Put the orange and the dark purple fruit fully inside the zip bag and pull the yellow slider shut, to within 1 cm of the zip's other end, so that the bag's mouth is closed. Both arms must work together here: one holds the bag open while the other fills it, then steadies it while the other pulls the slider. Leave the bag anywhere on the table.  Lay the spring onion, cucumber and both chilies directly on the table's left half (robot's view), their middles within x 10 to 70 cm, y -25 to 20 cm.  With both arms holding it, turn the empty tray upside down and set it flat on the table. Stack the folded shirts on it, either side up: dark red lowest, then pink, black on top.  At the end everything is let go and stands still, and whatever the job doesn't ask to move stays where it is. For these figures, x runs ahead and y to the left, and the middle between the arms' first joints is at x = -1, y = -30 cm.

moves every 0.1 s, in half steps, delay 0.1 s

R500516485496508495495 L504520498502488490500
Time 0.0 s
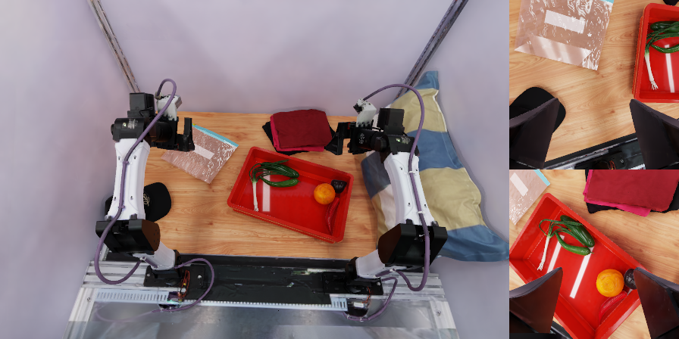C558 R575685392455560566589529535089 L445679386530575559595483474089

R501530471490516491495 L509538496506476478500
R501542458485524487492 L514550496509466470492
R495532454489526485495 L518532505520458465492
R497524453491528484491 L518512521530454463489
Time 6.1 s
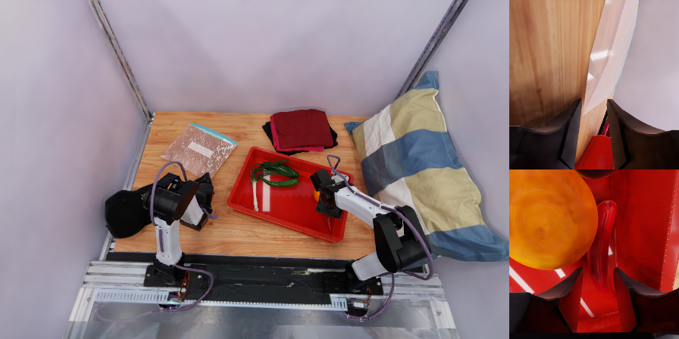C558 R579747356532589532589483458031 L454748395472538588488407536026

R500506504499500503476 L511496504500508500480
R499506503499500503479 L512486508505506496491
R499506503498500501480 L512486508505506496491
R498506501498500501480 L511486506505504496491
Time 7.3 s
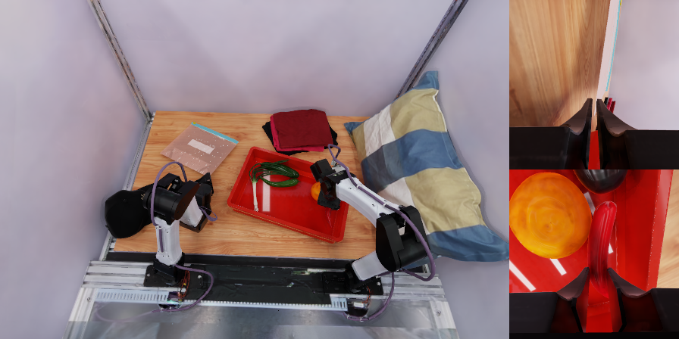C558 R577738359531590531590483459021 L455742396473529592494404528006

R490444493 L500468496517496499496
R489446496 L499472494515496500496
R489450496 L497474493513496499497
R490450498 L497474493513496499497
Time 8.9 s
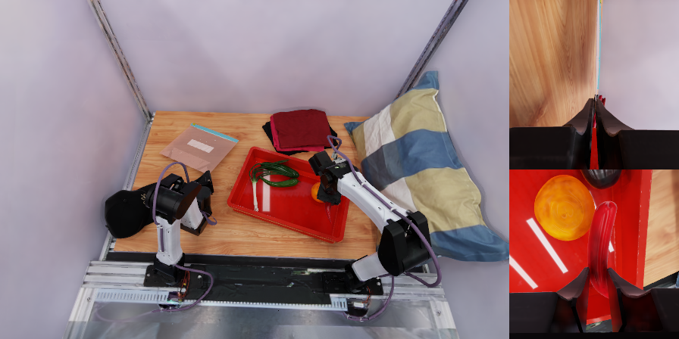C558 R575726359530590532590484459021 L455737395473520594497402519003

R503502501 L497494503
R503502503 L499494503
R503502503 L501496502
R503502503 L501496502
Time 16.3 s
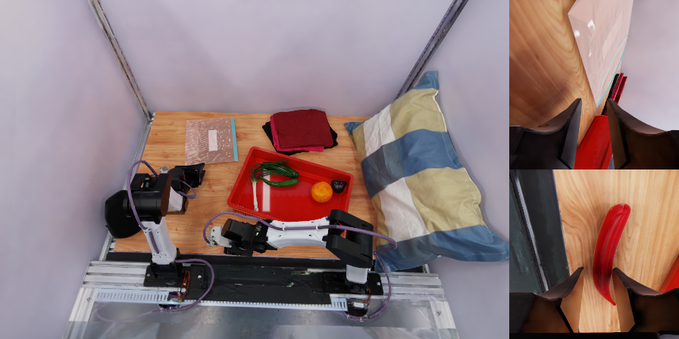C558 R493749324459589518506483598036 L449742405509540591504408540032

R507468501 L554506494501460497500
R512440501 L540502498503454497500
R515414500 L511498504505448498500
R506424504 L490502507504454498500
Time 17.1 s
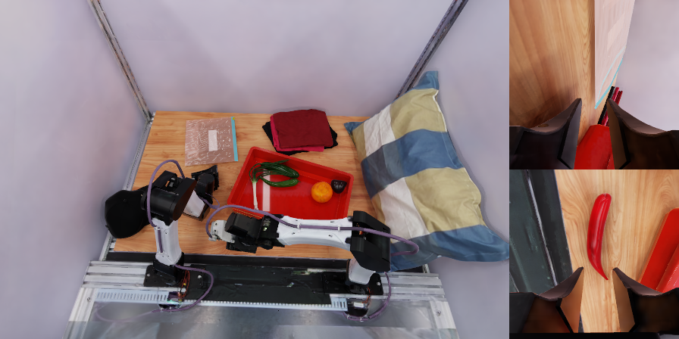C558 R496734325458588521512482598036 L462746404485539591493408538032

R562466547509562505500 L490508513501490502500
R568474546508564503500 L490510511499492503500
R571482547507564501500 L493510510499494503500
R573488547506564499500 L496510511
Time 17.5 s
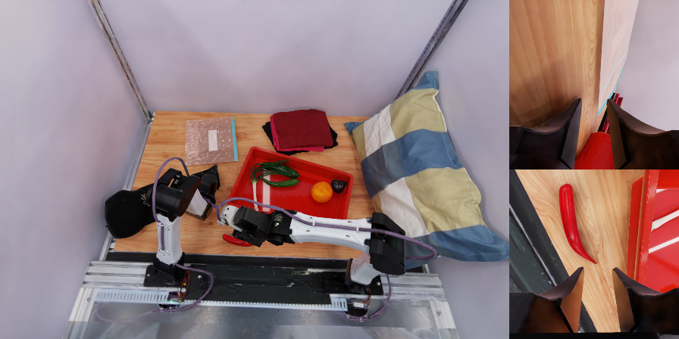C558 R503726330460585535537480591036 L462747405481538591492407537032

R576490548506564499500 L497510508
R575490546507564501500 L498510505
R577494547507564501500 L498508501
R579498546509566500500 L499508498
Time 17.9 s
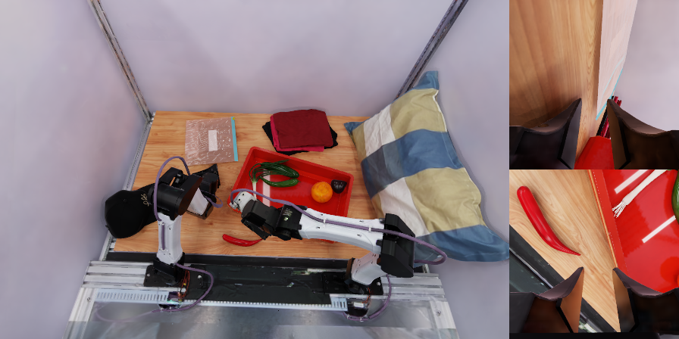C558 R512722337469583547561479576036 L461747406479537590491407536032

R580502548509566500500 L498508496
R579504546509564500500 L498508496
R580508548510564502500 L498508496
R580508548510564502500 L498508496
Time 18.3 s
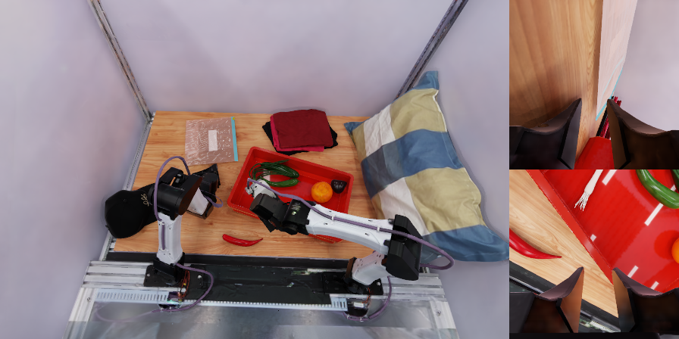C558 R522721343481580557581479556036 L461747406479537590491407536032

R580510548510564502500 L498508496
R580510548512564501500 L499508498
R582510547512564501500 L498508496
R583510544511564500500 L498508496
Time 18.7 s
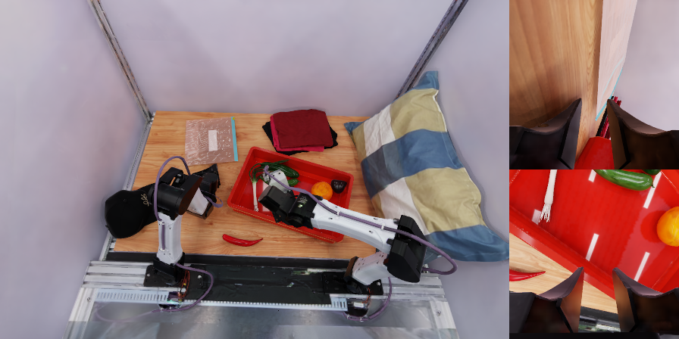C558 R532720350495578563594481530036 L461747406479537591491407536032

R583508544511564500500 L498508496
R583508544511562500500 L498508496
R583508544511562500500 L498508496
R580510543511562500500 L498508496
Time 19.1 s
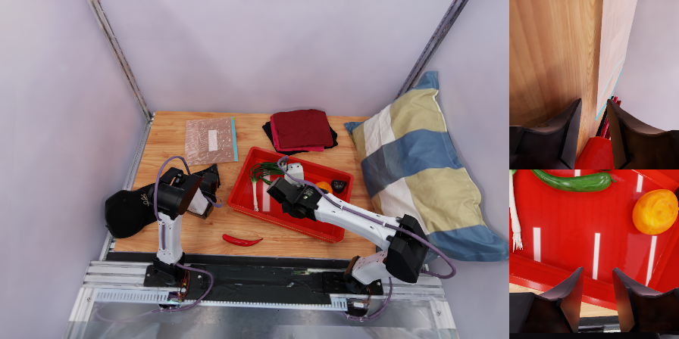C558 R542720356511576564599484501036 L461747406479537591491407536032

R580510543511562500500 L498508496
R578512542511562500500 L501508497
R577514545510562498500 L501506497
R575514546510560498500 L501506497
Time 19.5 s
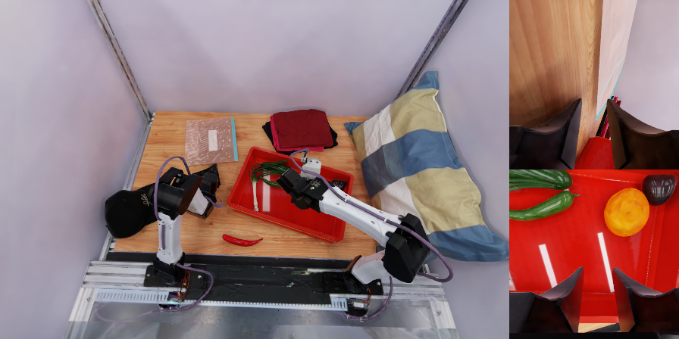C558 R553721362526574562596489473036 L461747406479537591491407536032

R572510549510560498509 L498508496
R570506550511560500509 L499506498
R570508550511560500514 L499506498
R571510547511560500508 L501506497
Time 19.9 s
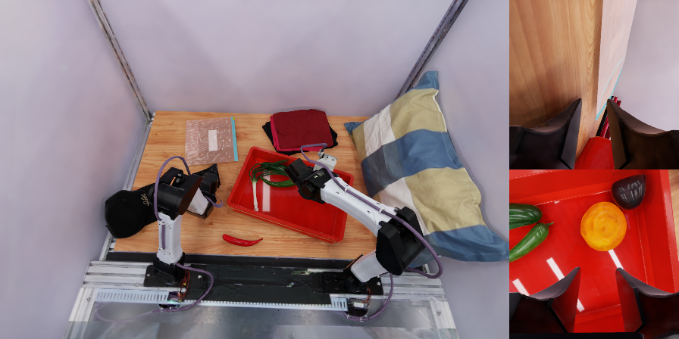C558 R563722368540573555585493447045 L461747406479537591491407536032

R569512542510556498512 L501506497
R562512536509550496508 L501506497
R553510531507544495506 L499506498
R538508522504530494500 L499506498
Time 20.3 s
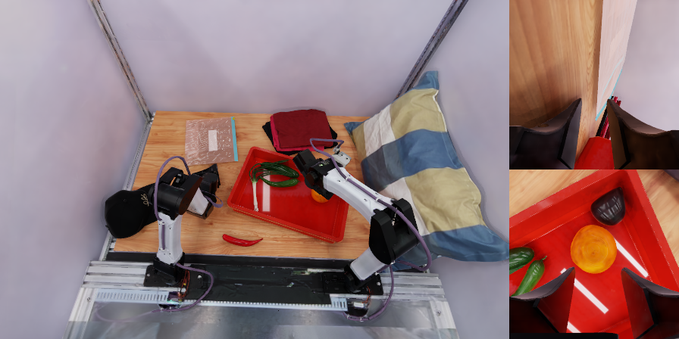C558 R572724373550573546568499427058 L461747406479537591491407536032

R535506520503526492507 L499506498
R533506516503524492507 L501506497
R534506518502522490505 L501506497
R534508518500522491500 L499504498
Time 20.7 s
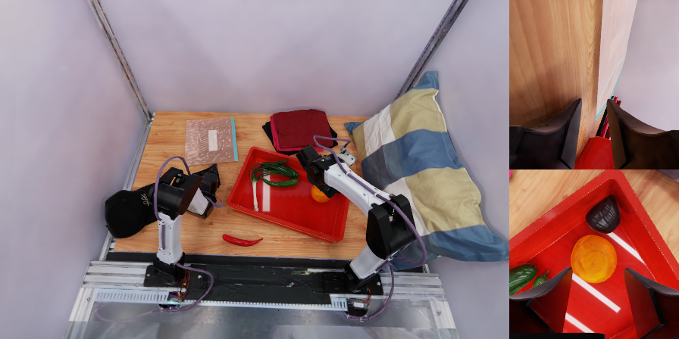C558 R575724375554573542560502420065 L461747406479537591491407536032

R533508516500520491500
R533508516500520491500
R532508514500520491500
R527508512500516489500
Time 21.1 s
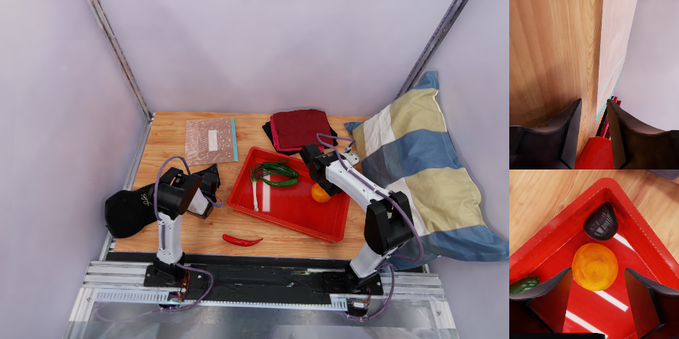C558 R578725377556573538553503415065 L461747406479537591491407536032

R521506508498512490500
R518506505497508488500
R516504506497506488500
R516506506497506488500
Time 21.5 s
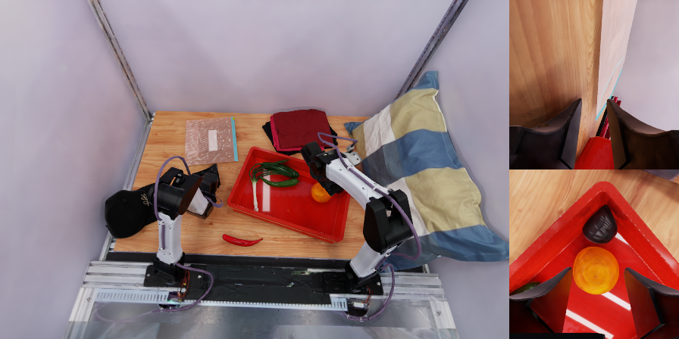C558 R579725378557574536550504413065 L461747406479537591491407536032

R518506505497504488500
R515506504498504490500
R512502501499502492500
R507498501
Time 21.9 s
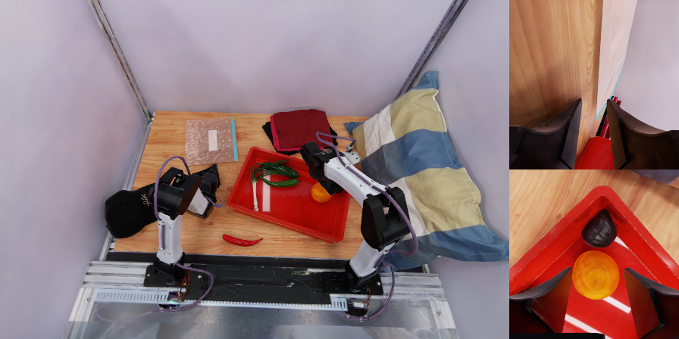C558 R580726378560572535549502413065 L461747406479537591491407536032

hold
hold
hold
hold
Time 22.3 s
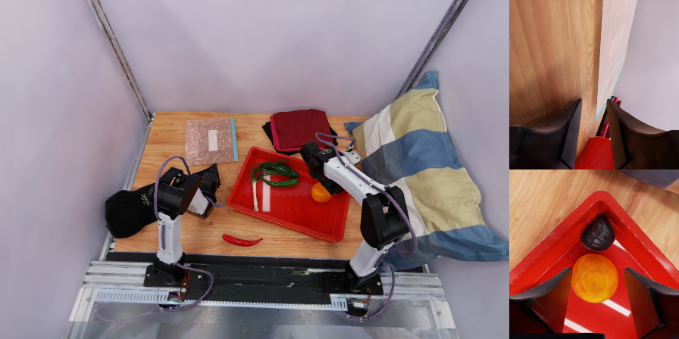C558 R581726379562570535548501412065 L461747406479537591491407536032

hold
L498502510498498501500
L494502522500494500500
L495502533500492500500
L493500538499490498500
L488500538501488497500
L482500539501484497500
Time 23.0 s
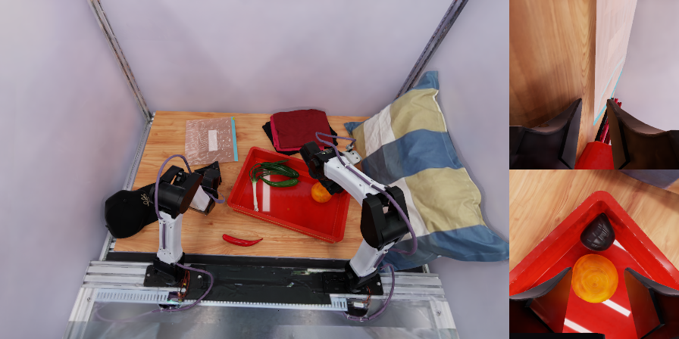C558 R581725379562570535548501412065 L463747411478538590492407537031

L478500540502484499500
L476500541502482499500
L472500545502484499500
L467500549504486498500
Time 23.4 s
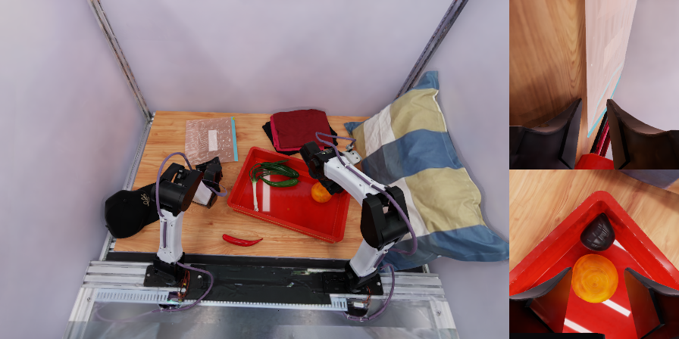C558 R581725379562570535548501412065 L462747416475538589490408537031

L468500536504490498500
L474500520504492498500
L484500507504494498469
L486500504504494498469
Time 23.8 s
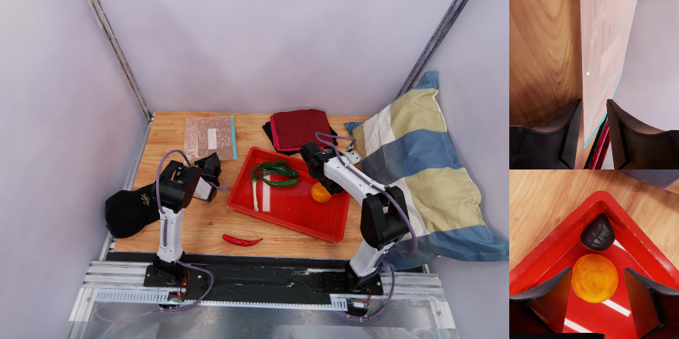C558 R581725379562570535548501412065 L460748421473539588490408537026

L487494506505494498480
L489484509508494494491
L489484509508494494491
L491484508508494494491
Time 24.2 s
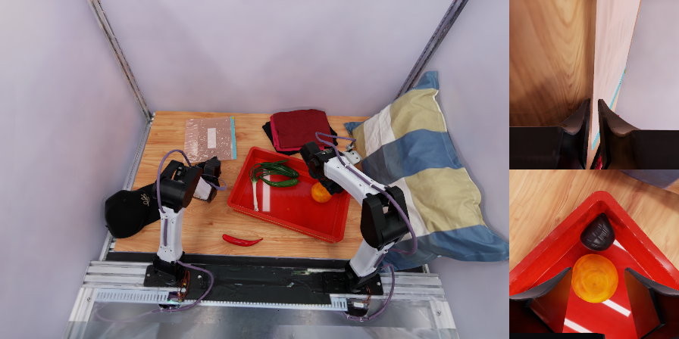C558 R581725379562570535548501412065 L459749420472540587491409539010

L494462507519494498491
L498438505529496502492
L500416504540496506492
L502402504546498510492
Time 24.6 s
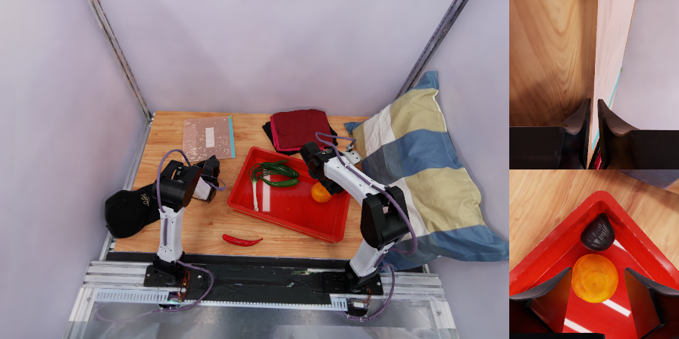C558 R581725379562570535548501412065 L458747421471536588491407535008

L504414505538498507494
L503432503530498504495
L504452500521500502500
L508464499515500500500
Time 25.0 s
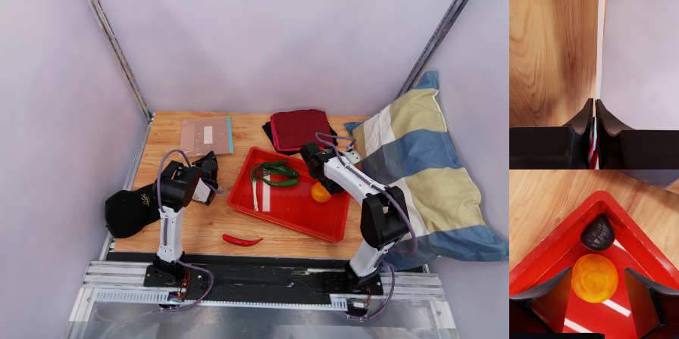C558 R581726379562570535548501412065 L456740422468524592494403523003

L508470499513500501500
L508470499513500499498
L508472499511502500498
L509474500510502498498
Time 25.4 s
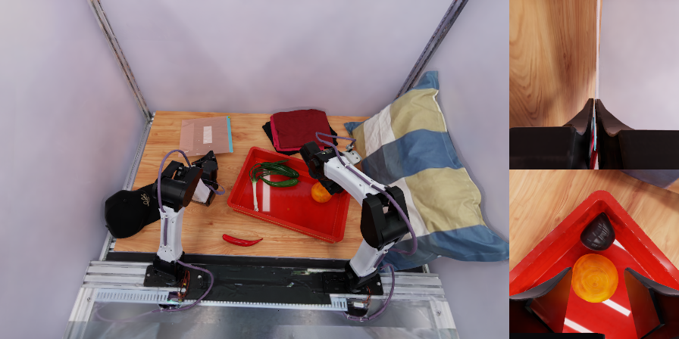C558 R581726378562571535548501412065 L456739422467521592495402521003

L510476502508502499498
L508480503507502497499
L506482504505502498499
L503484503
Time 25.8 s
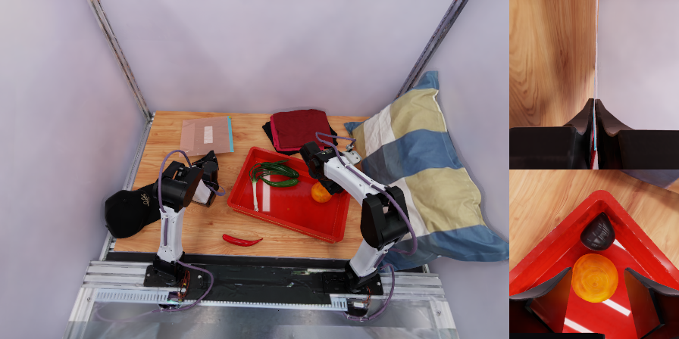C558 R581726378562571535548501412065 L457738421468520593495402519002

L502486504
L502488504
L502488504
L502488504
L502490504
L502490504
L502490504
L502490504
L501490502
L501492502
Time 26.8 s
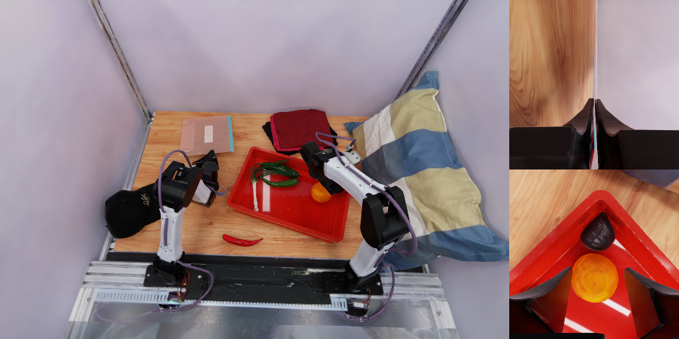C558 R581726378562571535548501412065 L457737422468519593495402518003

L499496503
hold
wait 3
L489500505500516500498
L477502508500532500498
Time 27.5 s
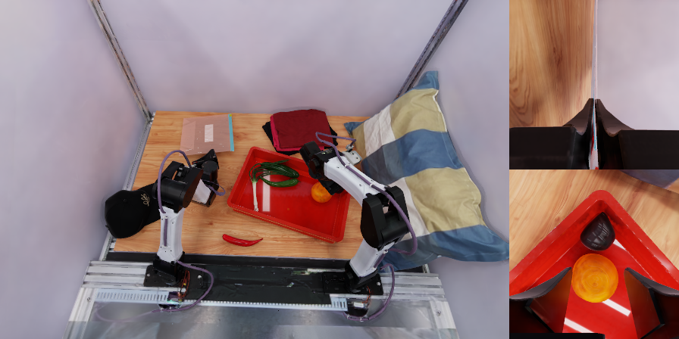C558 R581726378562571535548501412065 L458736422469518593494402518003

L469500509501546502498
L463504505500552504498
L480504500500562504498
L497504497500568504498
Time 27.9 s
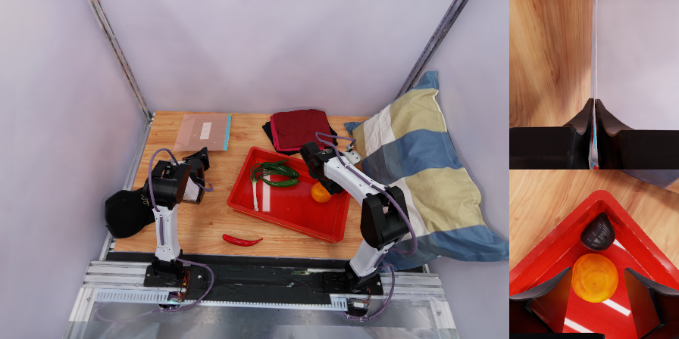C558 R581726378562571535548501412065 L449736425483519597496402518003

L503504497500570504498
L502502499502572504498
L502504504502572504498
L500516500498572505498
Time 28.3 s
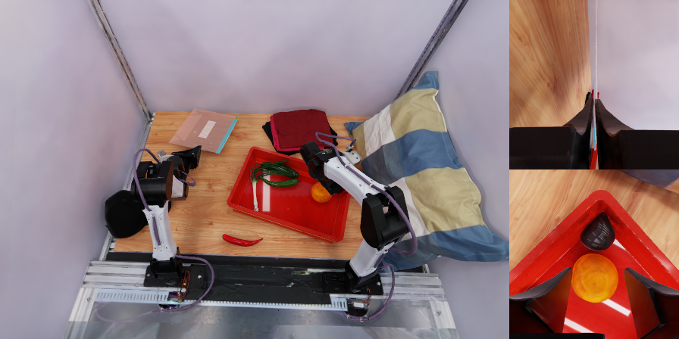C558 R581726378562571535548501412065 L444733426510516598500401516003

L499536494492572506498
L500550489486572504498
L502550490488572503498
L506548493487572501498
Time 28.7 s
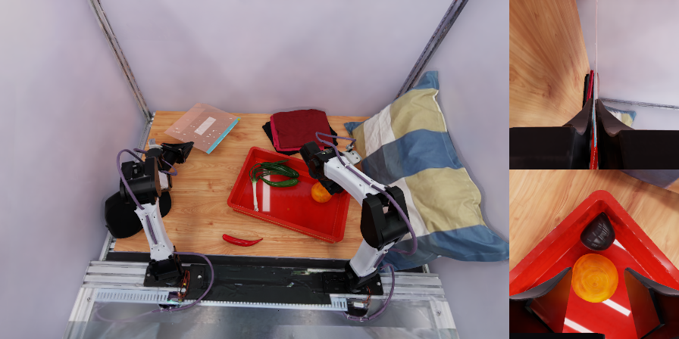C558 R581726378562571535548501412065 L437730428536513592506401512003

L507546495487570501498
L500542496487568501498
L500556496487554501498
L505570496490540502498
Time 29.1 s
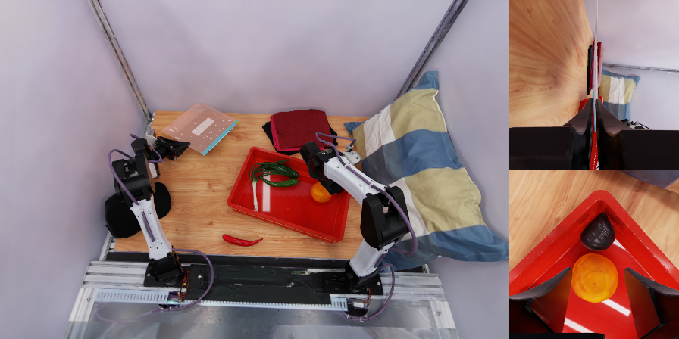C558 R581726378562571535548501412065 L433731428564515576510401511003

L511574495492522501498
L516570497491512500498
L516566497485504505514
L513566501477502508515
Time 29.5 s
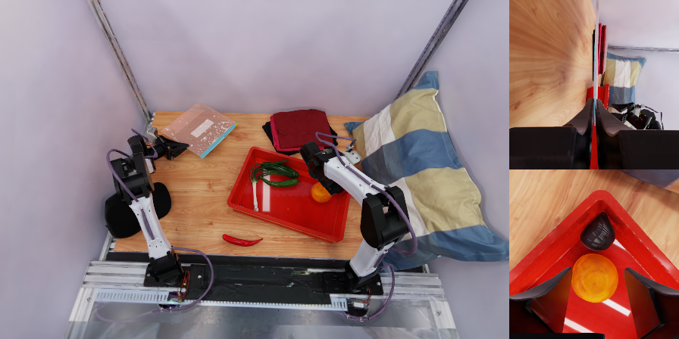C558 R581726378562571535548501412065 L433734428572514568513401507003

L513570501473500512529
L512568497472500515518
L487562471471500513511
L465550450473500512500
